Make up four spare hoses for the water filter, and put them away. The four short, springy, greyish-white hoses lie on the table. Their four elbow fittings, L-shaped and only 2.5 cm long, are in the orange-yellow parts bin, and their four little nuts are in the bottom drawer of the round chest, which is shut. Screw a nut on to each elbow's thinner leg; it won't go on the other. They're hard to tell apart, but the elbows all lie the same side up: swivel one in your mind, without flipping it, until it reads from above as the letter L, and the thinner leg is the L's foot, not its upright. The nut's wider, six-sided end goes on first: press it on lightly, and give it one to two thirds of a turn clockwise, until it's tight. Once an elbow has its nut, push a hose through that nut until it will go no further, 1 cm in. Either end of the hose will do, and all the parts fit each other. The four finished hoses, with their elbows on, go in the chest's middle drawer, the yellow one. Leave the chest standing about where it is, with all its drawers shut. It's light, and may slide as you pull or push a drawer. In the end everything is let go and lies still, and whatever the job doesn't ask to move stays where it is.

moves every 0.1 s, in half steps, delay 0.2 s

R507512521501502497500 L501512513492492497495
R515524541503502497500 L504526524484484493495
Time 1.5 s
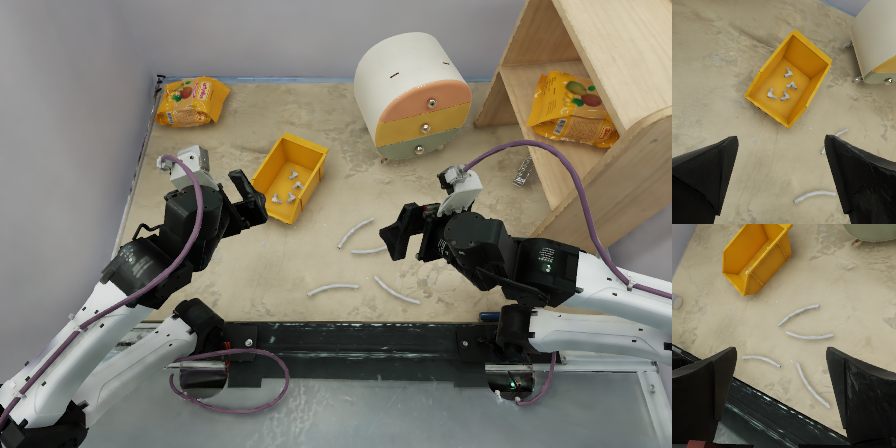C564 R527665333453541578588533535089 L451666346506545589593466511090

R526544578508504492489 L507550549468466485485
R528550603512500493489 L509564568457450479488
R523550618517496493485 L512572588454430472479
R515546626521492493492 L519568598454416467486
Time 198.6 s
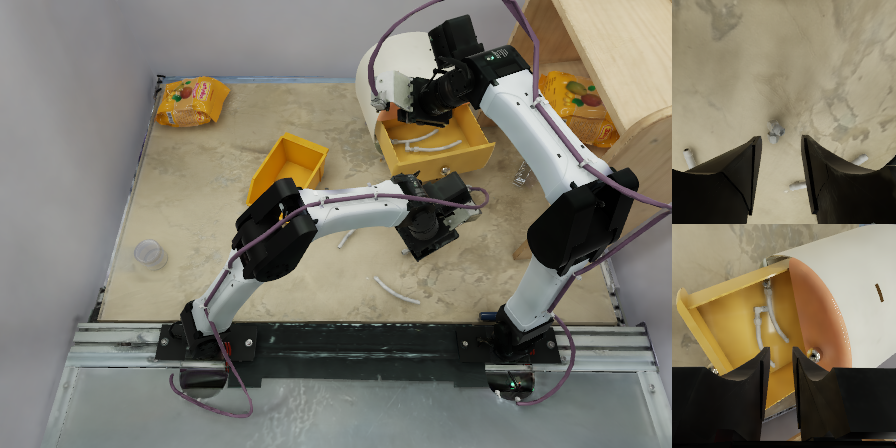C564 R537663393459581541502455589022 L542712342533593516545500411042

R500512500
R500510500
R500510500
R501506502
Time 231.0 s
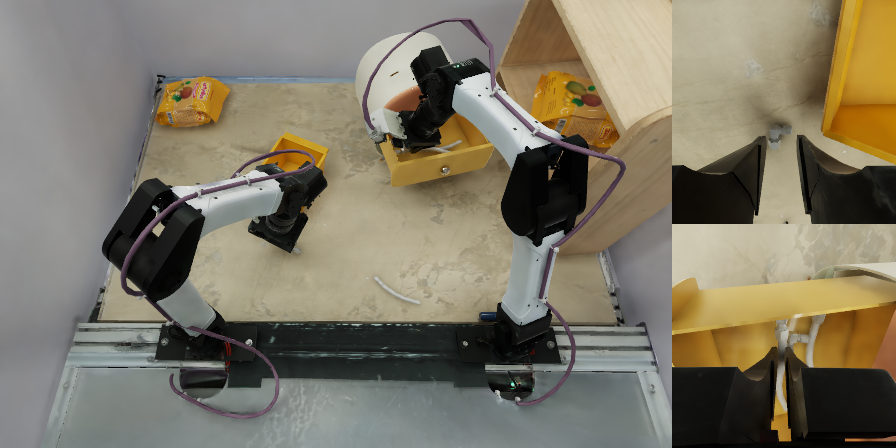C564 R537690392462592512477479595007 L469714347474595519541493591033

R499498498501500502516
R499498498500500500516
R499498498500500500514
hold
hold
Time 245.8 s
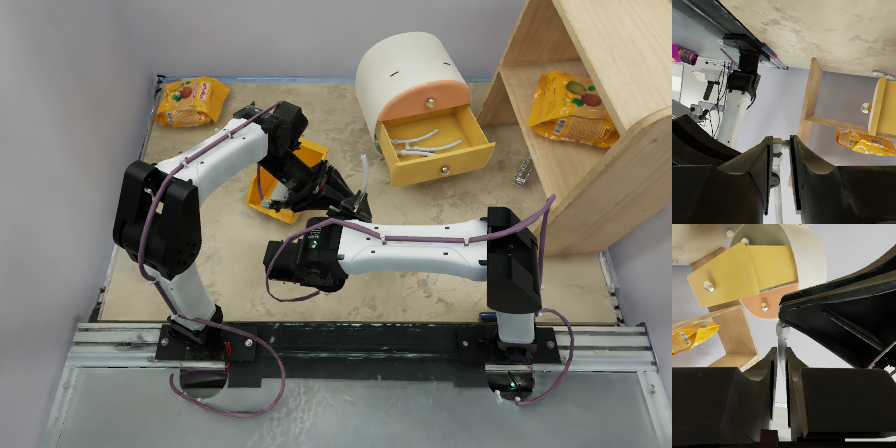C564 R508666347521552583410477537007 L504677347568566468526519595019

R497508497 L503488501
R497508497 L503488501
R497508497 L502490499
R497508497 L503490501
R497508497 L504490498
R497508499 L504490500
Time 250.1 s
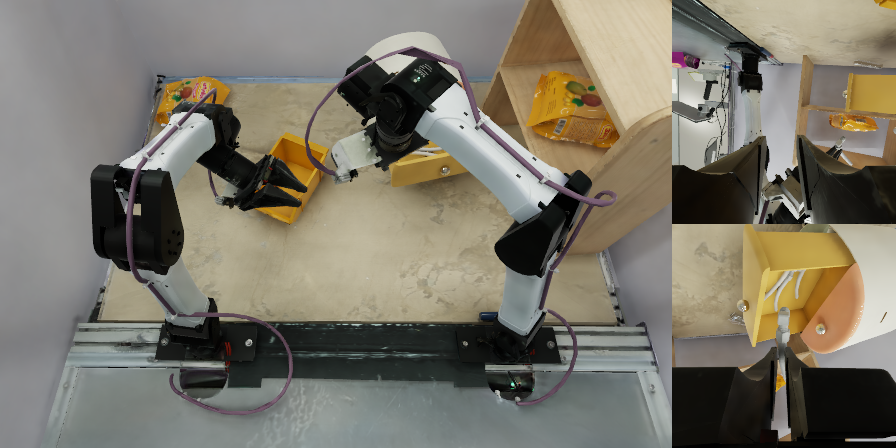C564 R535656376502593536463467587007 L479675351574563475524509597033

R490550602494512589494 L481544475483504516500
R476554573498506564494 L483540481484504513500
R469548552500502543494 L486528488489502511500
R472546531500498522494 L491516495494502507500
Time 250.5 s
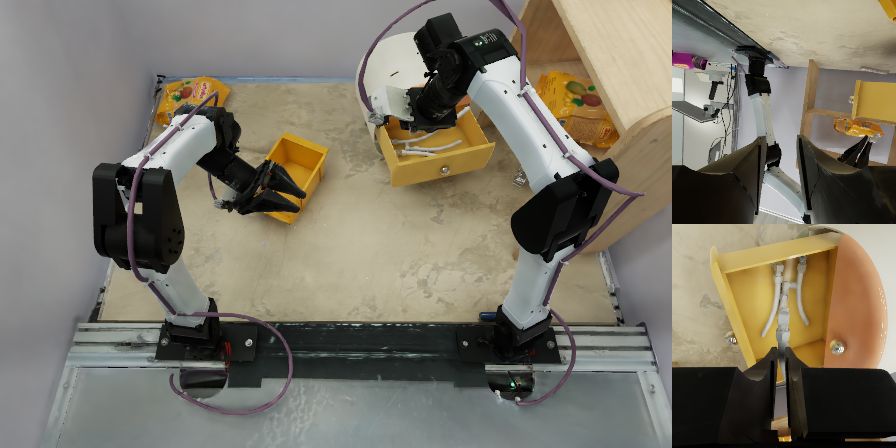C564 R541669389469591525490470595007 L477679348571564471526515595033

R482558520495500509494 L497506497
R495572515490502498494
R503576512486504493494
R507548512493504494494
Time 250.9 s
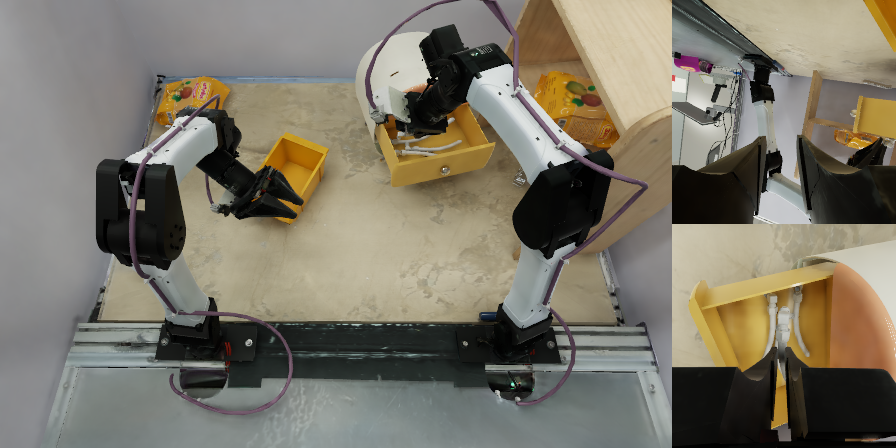C564 R537678391460589521490473596007 L476681348568566468527518595033

R508522510498504496494
R511500506
R509492507504504498494
R511492506504504498494
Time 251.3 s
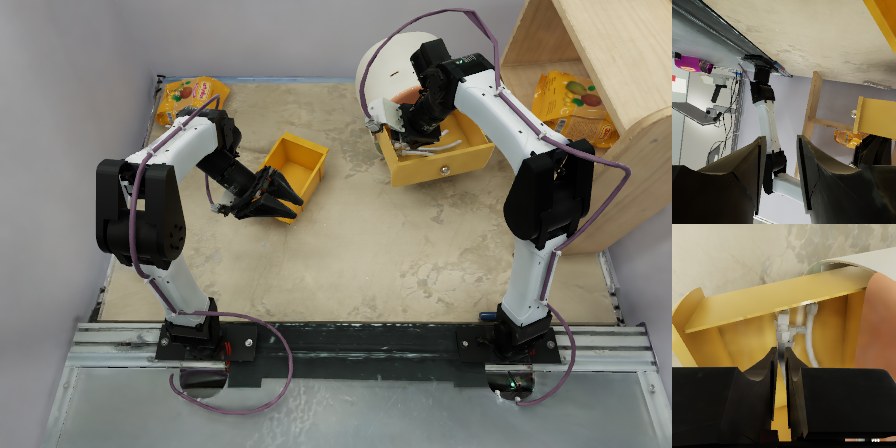C564 R536685392462591516489478597007 L476681348568566468527518595033

R510492504504504498494
R510492504504504498494
R508494503
R507494501
R507494501
R507494501
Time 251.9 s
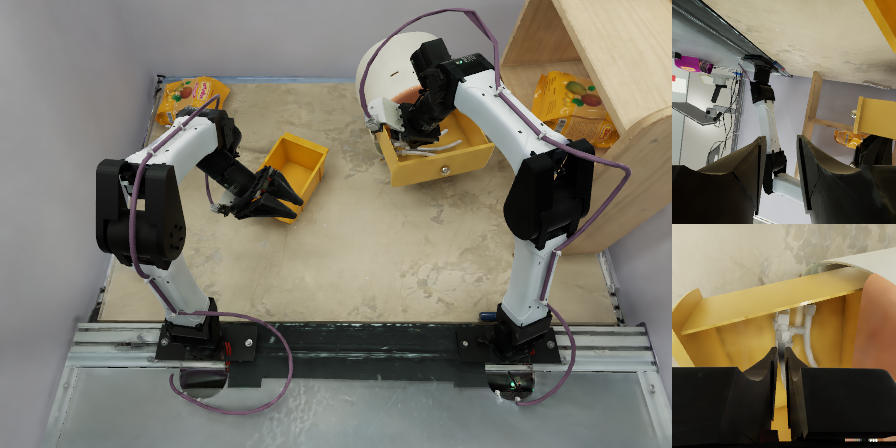C564 R536685392462591517490478597007 L476681348568566468527518595033

R505492502
R504492500
R504492500
R502492499
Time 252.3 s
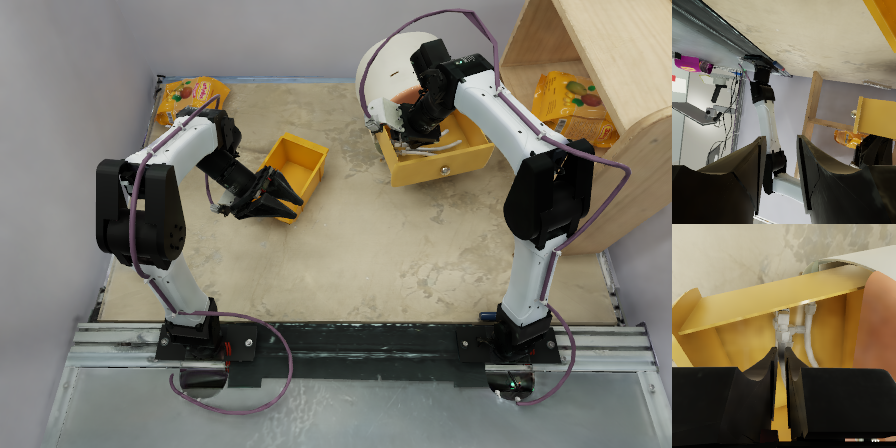C564 R537685392463591517490478597007 L476681348568566468527518595033

R502492499
R500494500
hold
hold
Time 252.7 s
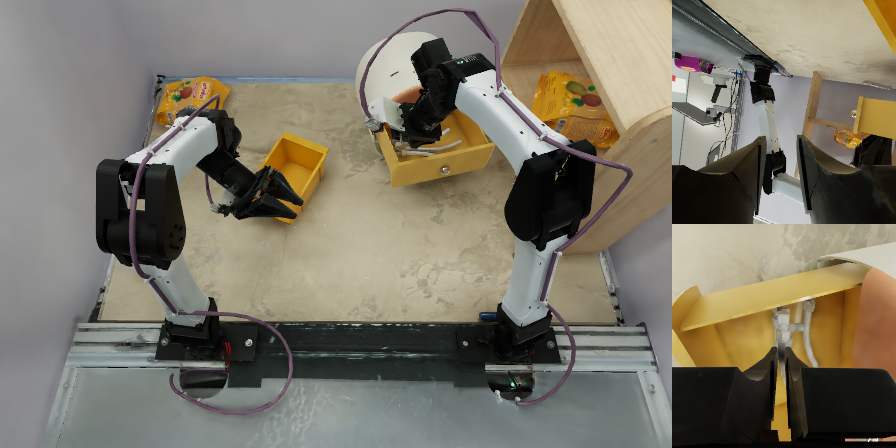C564 R537684392463591518490477597007 L476681348568566468527518595033

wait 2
R501512502
R502520506497500497494
R503530507495500498494
R504534509492500497494
R501532508492500497494
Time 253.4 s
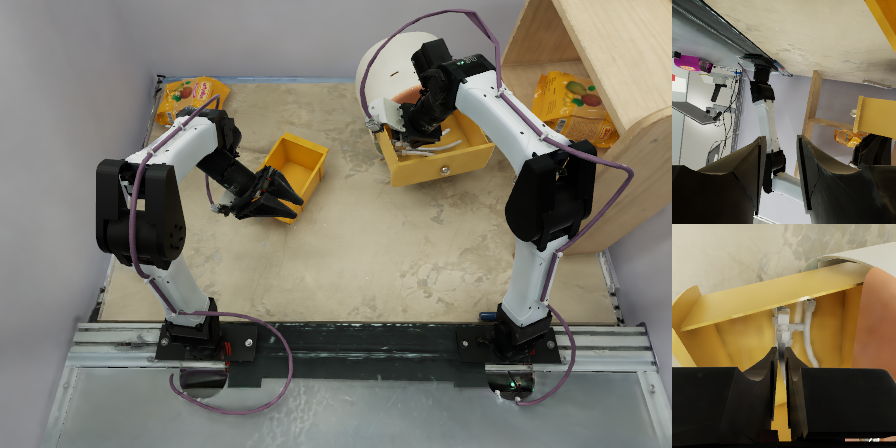C564 R537684392463591518490477597007 L476681348569565468526518595033

R499532507492500497494
R498530505495498498494
R498526505
R498524505495498498516
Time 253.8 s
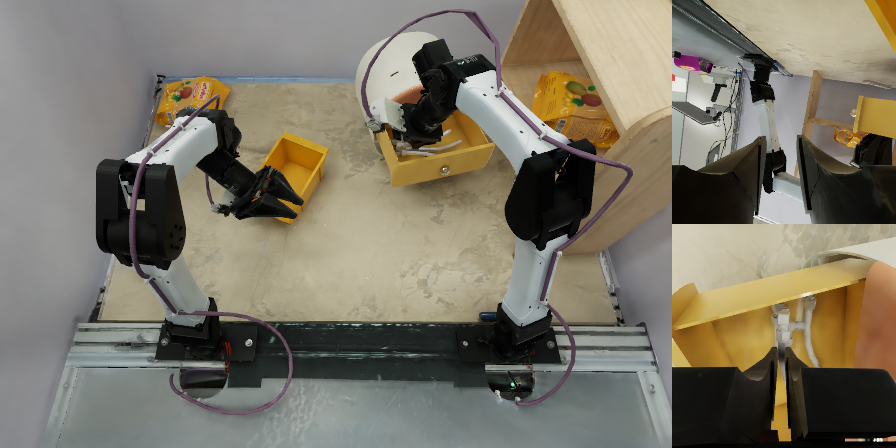C564 R538685393463591518491478597007 L476681348569565468526518595033

R498526505495498498516
R497524503495498498514
R497516503
R499504503
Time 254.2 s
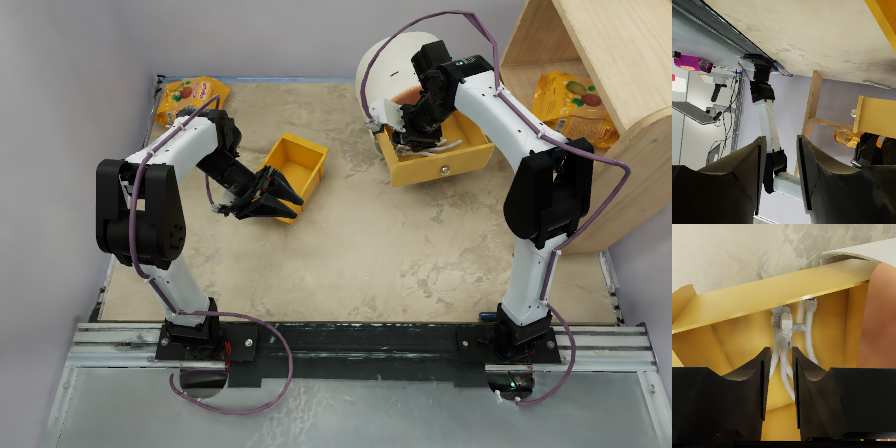C564 R538688393464592516491480597022 L476681348569565468526518595033

R499496503
R499494503
R499494503
R499494503
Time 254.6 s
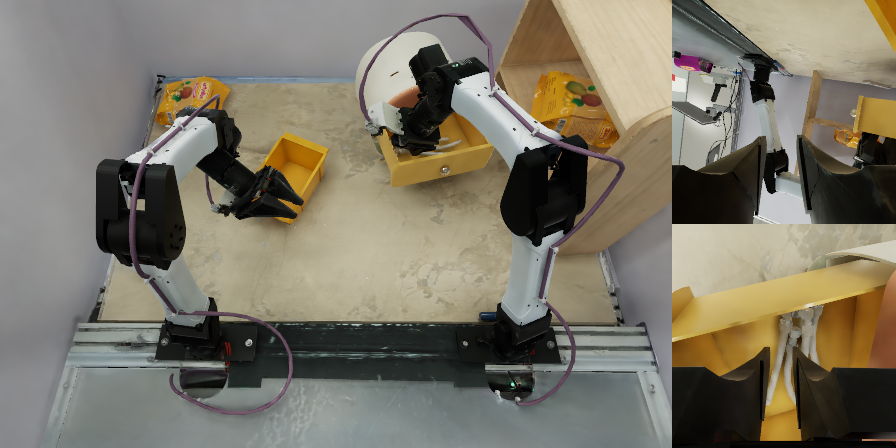C564 R538689393465592515491481598022 L476681348569565468526518595033

R497474499505500502500
R496452495510500504500
R494418496518500508500
R495388493524500512500
R500362485530508516500
R506356474532518519500
R519382447525540524505
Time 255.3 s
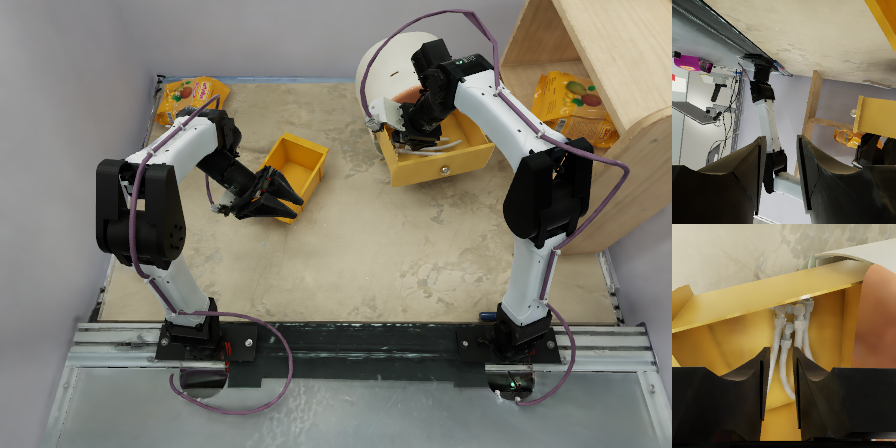C564 R537681394462590522491473596022 L476681348569565468526518595033

R531418429518558527505
R543460415512576534508
R546476423511588543500
R543492437515594552507
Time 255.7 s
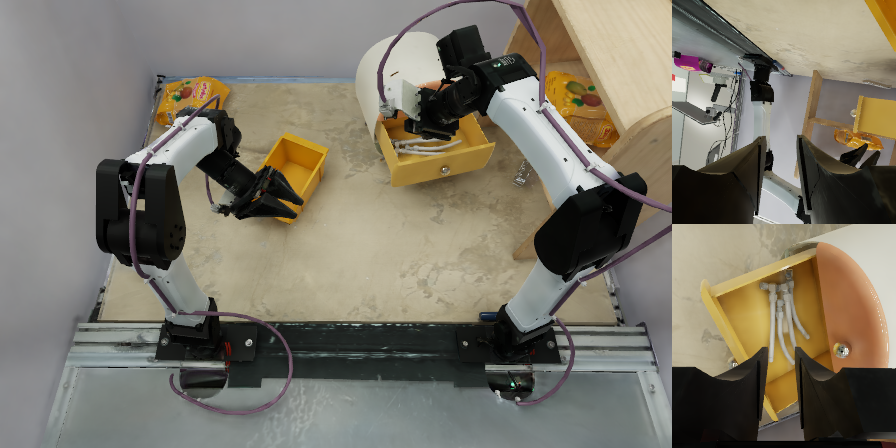C564 R543666384459582540513462592028 L476681348569565468526518595033

R538496452518594560500
R535514470521592567507
R533524484523590573505
R534540499523586577507
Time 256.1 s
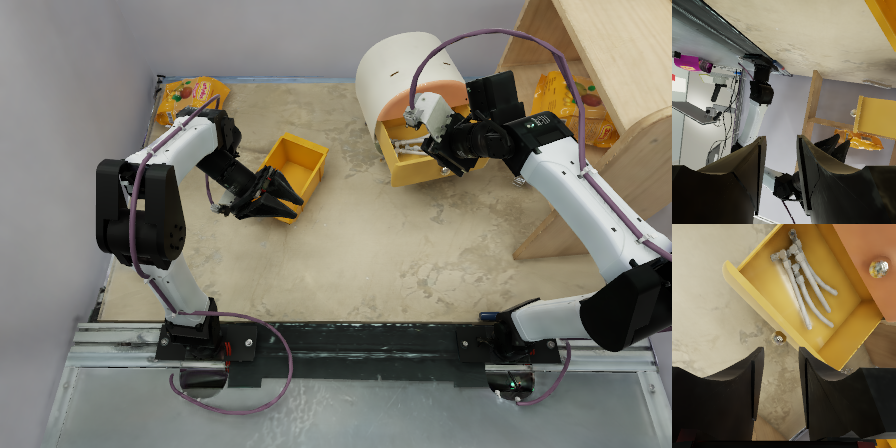C564 R550668371464572560556466575035 L476681348569565468526518595033

R532542510527582580500
R530538525529572575505
R522532532527562567500
R507520543527542549500
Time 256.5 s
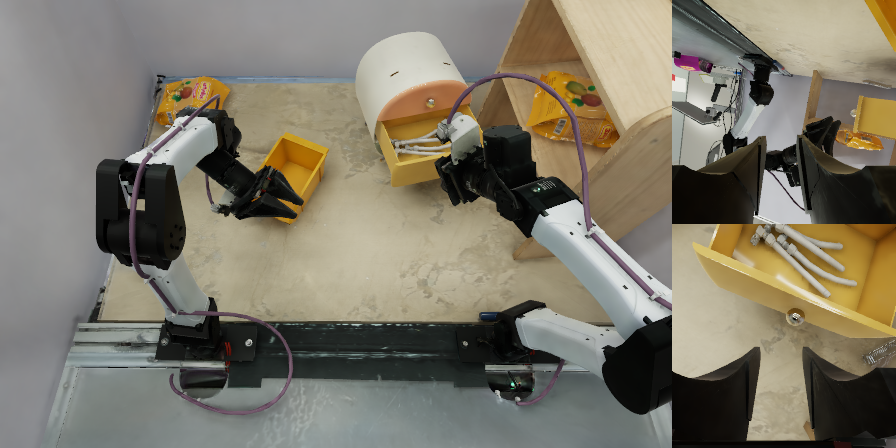C564 R556681366470558576587484546042 L476681348569565468526518595033

R498516548523528534500
R496500543520518522500
R500494530515512515500
R503488518513510510500
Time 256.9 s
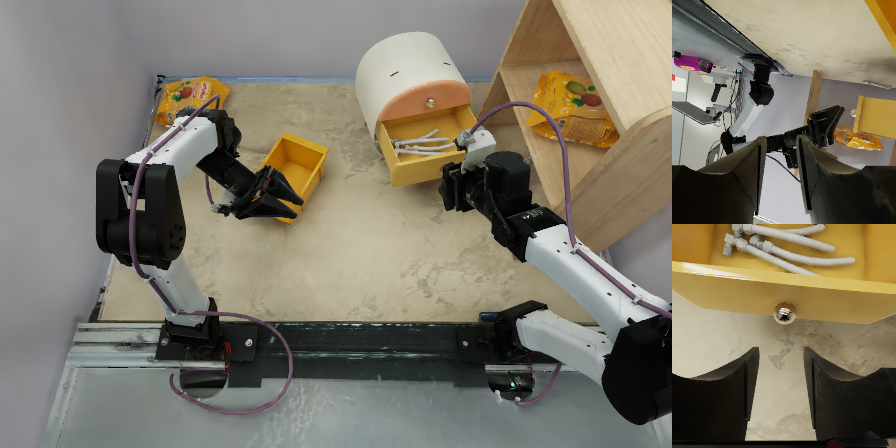C564 R556687370473549583595497532044 L476681348569565468526518595033

R505488511510510509500
R505496507507508506500
R506498504504508505500
R505500502504506505500
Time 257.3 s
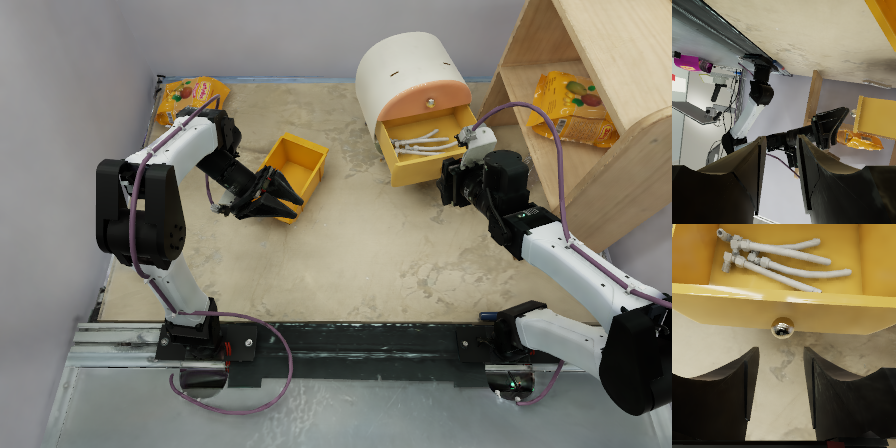C564 R556686372473545585595499530044 L476681348569565468526518595033

R503498501503504503500
hold
R500496500
R500494500
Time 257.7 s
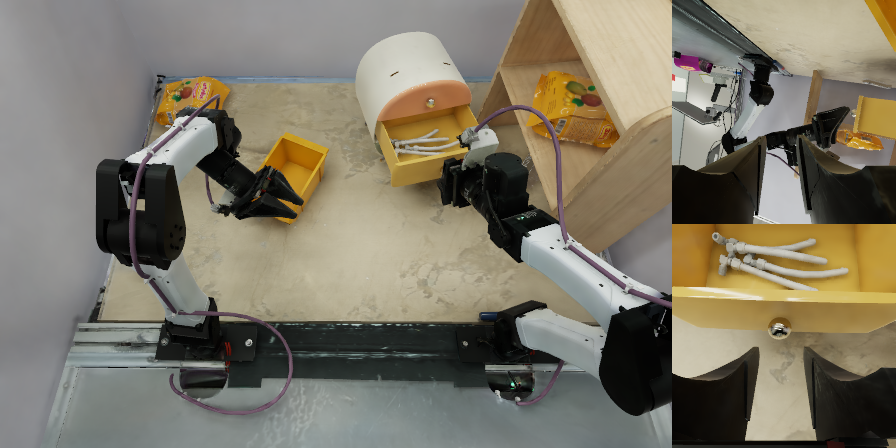C564 R557687373475544586596500528044 L476681348569565468526518595033

hold
hold
hold
hold
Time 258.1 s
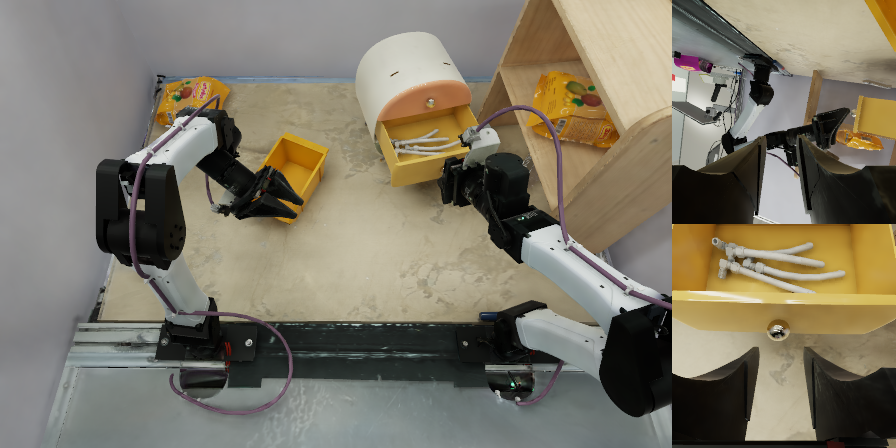C564 R557686373475542587596500527044 L476681348569565468526518595033

hold
R501484491498496494500
R503464481496492491500
R501454480490480476500
R495444489487466462500
R491450493479450444494
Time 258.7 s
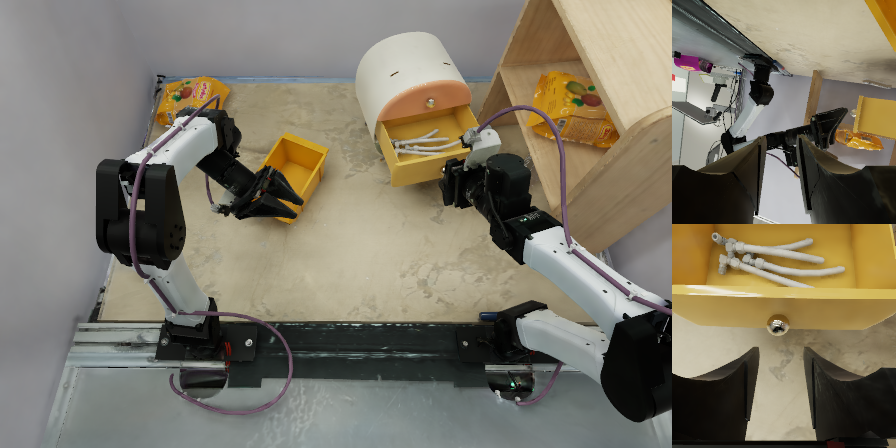C564 R558684371475544586596499528044 L476681348569565468526518595033

R492472490469438431494
R493490488463426420491
R491496484460418419495
R492498486460410424493
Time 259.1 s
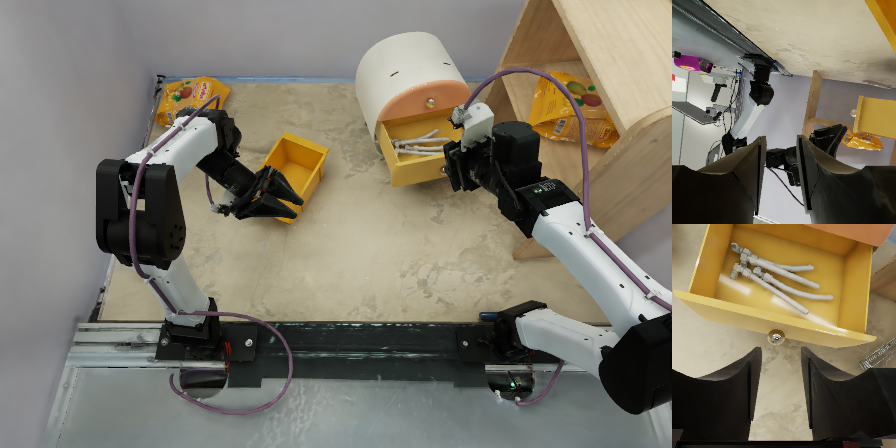C564 R556672374470556577584477549037 L476681348569565468526518595033

R491498489460404430500
R489502494461400436493
R488504498458396441500
R485508506460402451494
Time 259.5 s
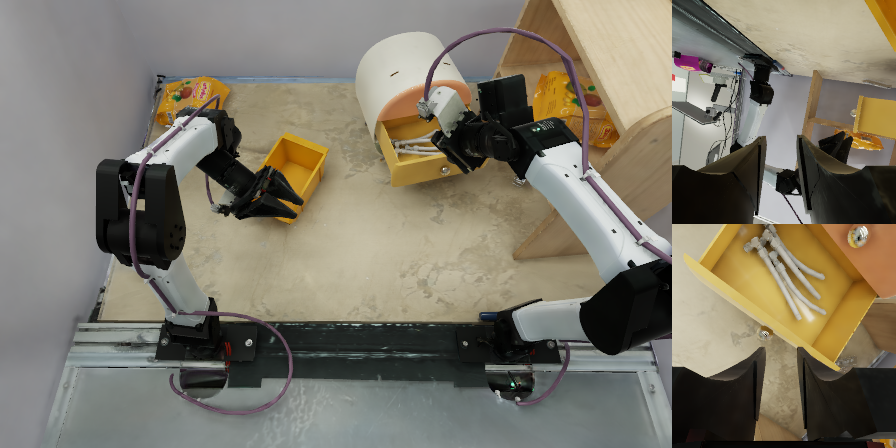C564 R554668378467577555547463580030 L476681348569565468526518595033

R486512512462408460500
R487520516467428473500
R486522519471444482500
R488534518472458490500
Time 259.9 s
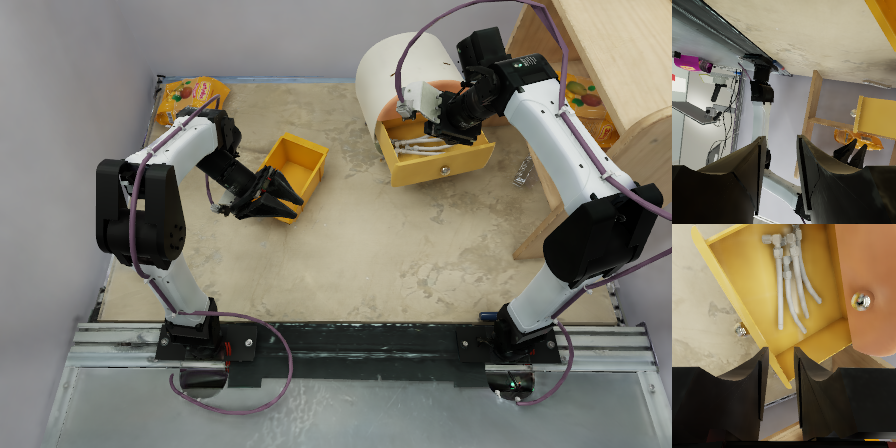C564 R551667386469590531504468595024 L476681348569565468526518595033

R489540520474466494500
R491552510472474496500
R494560500473480498500
R492562492474484500500
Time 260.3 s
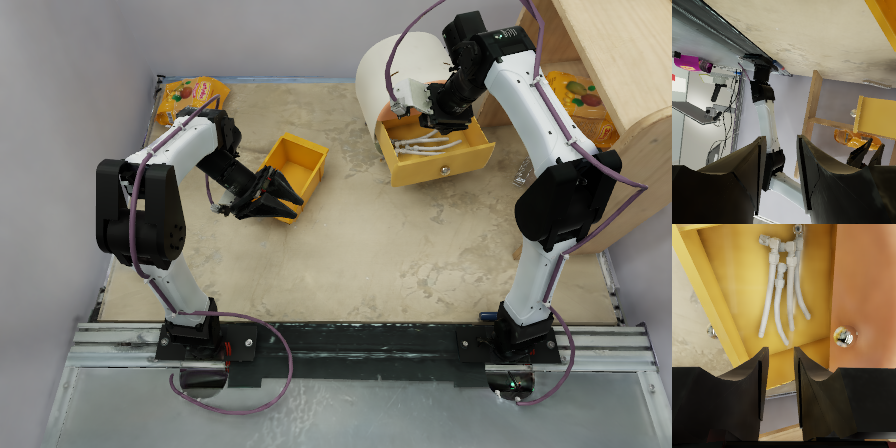C564 R550672394471594520487476596024 L476681348569565468526518595033

R492558492475486502500
R492540490480490504500
R495524487484492504500
R495508483487494505500
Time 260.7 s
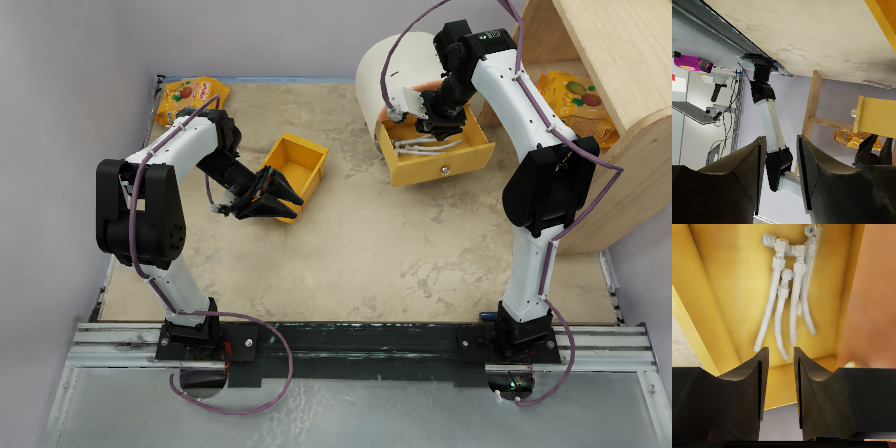C564 R550681396472595511482484597024 L476681348569565468526518595033

R495500483490494506500
R494500481490494506500
R495500483490494506500
R496502484489496505500
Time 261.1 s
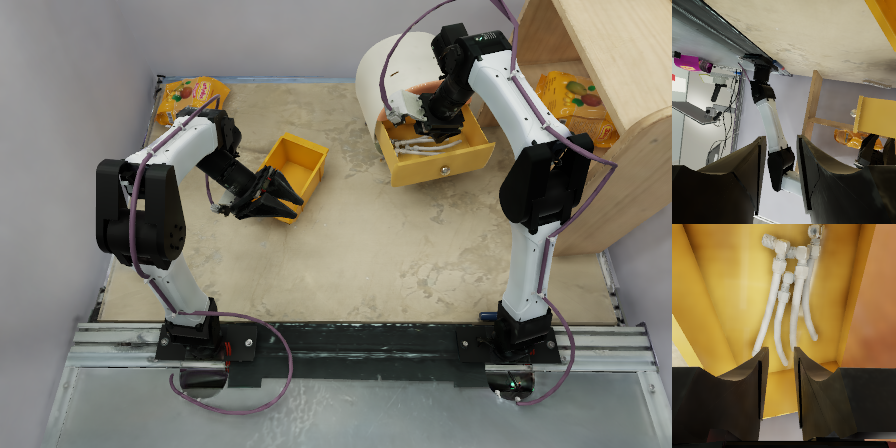C564 R550682396472595510482484597024 L476681348569565468526518595033

R497502486491498504500
R498506490494498500500
R499508492
R501506497
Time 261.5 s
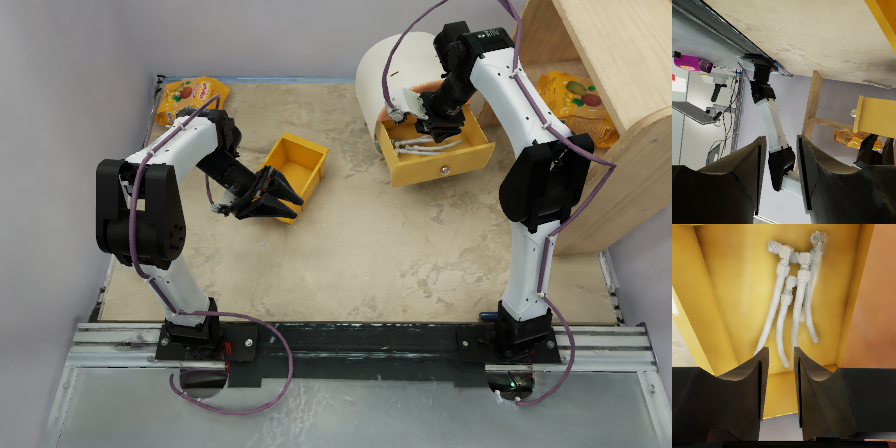C564 R549681395469595507480487597024 L476681348569565468526518595033

R500506500
R500506500
R500506500
R500504500
R499504498
R501504497
R501504497
R501504497
hold
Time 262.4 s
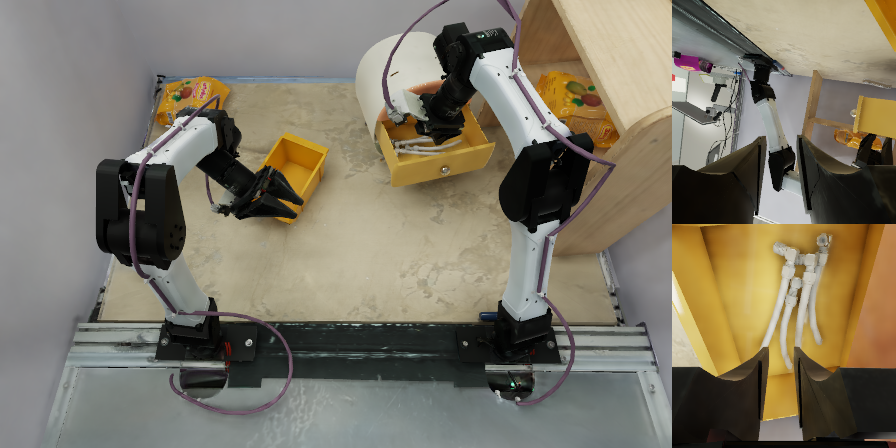C564 R549682394469595505480488597024 L476681348569565468526518595033

hold
hold
hold
hold
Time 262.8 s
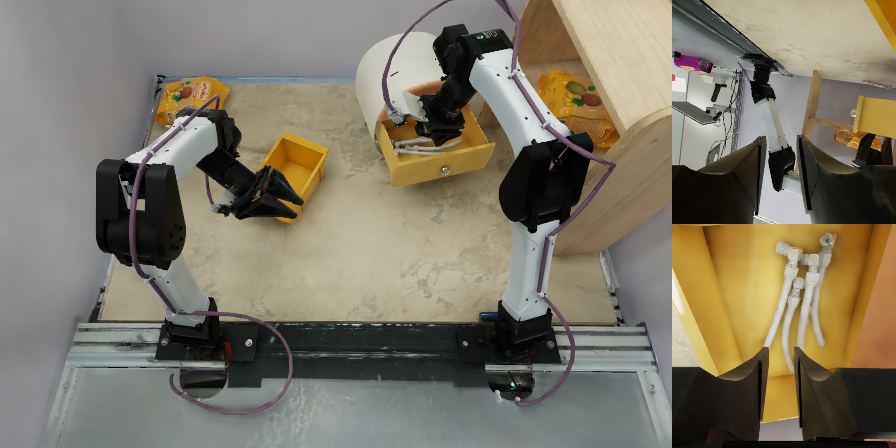C564 R549682394469595505480488597024 L476681348569565468526518595033

R508502503500498504495
R514506507498494510495
R519510509497490514494
R522512511497488519500
R517514510497486519500
R508516508497486519500
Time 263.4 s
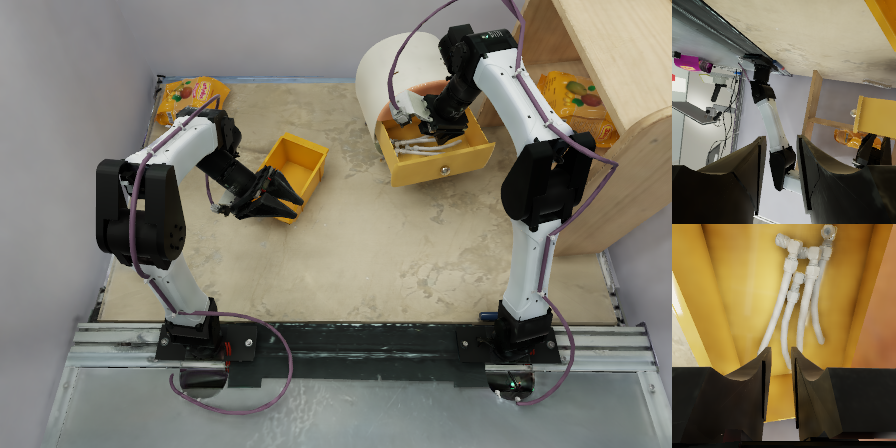C564 R553683395466594504479488597018 L476681348569565468526518595033

R497518503498488516500
R494520500497490514500
R492520501498494510500
R492516506501496508500
